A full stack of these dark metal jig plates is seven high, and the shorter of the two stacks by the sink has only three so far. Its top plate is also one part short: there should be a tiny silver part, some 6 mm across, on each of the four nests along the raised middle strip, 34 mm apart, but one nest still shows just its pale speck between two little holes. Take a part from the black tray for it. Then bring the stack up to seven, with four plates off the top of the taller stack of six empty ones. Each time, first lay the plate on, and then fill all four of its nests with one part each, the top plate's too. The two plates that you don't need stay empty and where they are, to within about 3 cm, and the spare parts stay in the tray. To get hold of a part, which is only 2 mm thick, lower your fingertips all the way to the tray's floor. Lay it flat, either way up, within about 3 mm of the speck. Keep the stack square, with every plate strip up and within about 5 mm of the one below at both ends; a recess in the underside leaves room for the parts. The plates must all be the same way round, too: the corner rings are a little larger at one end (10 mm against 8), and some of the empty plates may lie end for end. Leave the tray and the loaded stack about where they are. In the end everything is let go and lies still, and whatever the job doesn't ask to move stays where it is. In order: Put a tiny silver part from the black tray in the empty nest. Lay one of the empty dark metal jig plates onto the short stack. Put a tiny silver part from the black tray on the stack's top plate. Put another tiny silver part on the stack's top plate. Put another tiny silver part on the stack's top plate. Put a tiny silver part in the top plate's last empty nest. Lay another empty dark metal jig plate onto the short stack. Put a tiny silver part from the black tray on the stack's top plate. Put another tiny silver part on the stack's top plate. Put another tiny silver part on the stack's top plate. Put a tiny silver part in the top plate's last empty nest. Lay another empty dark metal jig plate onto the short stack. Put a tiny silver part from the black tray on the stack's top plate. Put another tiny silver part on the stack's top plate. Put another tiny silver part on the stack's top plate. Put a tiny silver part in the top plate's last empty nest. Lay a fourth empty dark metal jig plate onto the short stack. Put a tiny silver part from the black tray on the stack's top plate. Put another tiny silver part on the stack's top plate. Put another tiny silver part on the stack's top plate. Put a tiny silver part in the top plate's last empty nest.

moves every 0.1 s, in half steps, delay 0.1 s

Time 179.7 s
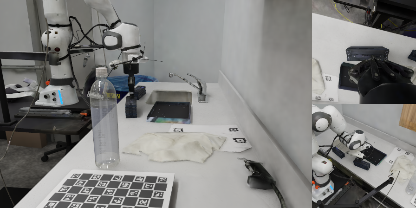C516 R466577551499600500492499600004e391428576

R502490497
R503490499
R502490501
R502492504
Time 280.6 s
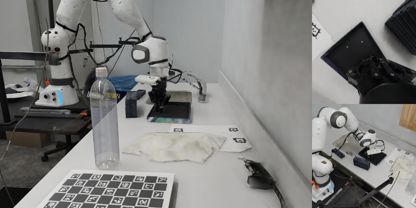C516 R500592540500600500430500572017e426445577

R497504501
R497504501
R497504501
R497504501
R497504501
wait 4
R497504501500500500482
R497504501500500500482
R497504501500500500485
R497504498499500502494
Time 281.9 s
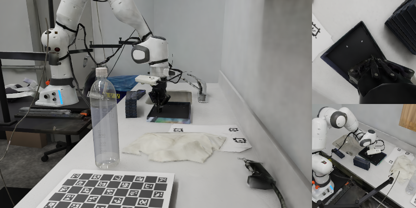C516 R500592540500600500430500571005e426445577

R497504498499500502495
R497504498499500502495
R497504498
R497504498
R497504498
R497504498
R497504498
R497504498
R497504498
R497504498
R497504498
R497504498
R497504498
R497504498
R497504498
R497504498
R497504498
R497504498
R497504498
R497490498
R497476498
R490442497
R481406496
R466386494501512503495
R448376497501524503495
R426382500502538504495
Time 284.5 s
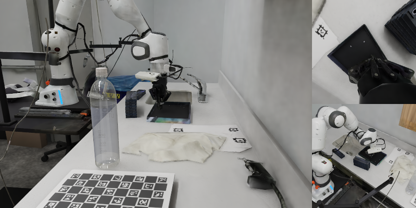C516 R501587539501600499430502572005e423443577

R409392504502548504495
R395406504504552505495
R386414507504552505495
R405432511504540505495
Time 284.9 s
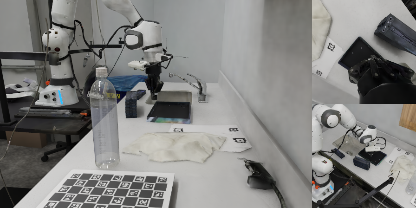C516 R493574535502600499449502586005e410435576

R402436511504540505495
R401440510504542505495
R414448511502534504495
R415456510503538502495
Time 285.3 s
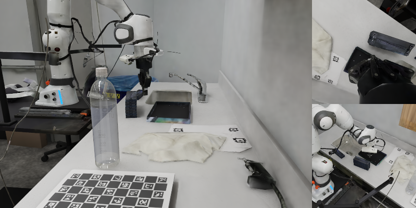C516 R482568533501600499467502594005e399430575

R418462509503544502495
R429470509503536502495
R438484507502528504495
R448496506502520504495
